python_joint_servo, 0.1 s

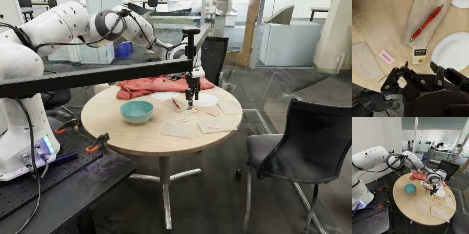R joints 0 68 -22 -61 21 128 60, 753 -186 54, 2 -4 -100, 99 13 2, 76. Camera -281 -802 632, 71 51 -49, 58 -82 0
arm.servo_j([-0.005, 1.190, -0.379, -1.062, 0.373, 2.235, 1.043])
arm.gripper.move(0.076)

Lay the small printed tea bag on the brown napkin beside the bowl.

arm.servo_j([-0.017, 1.288, -0.377, -0.923, 0.367, 2.182, 1.095])
arm.gripper.move(0.077)
